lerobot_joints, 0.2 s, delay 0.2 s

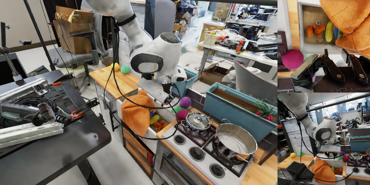R joints -23 60 5 -91 15 155 -42, 654 -191 170, 14 15 -98, -15 98 13, 42. Camera 238 -545 633, 50 63 -60, 79 -62 1
{"j1.pos": -23.1, "j2.pos": 59.8, "j3.pos": 5.4, "j4.pos": -90.9, "j5.pos": 15.0, "j6.pos": 154.9, "j7.pos": -41.7, "grip.pos": 48}

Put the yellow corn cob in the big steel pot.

{"j1.pos": -21.3, "j2.pos": 63.5, "j3.pos": 4.1, "j4.pos": -88.4, "j5.pos": 15.2, "j6.pos": 156.9, "j7.pos": -39.1, "grip.pos": 48}
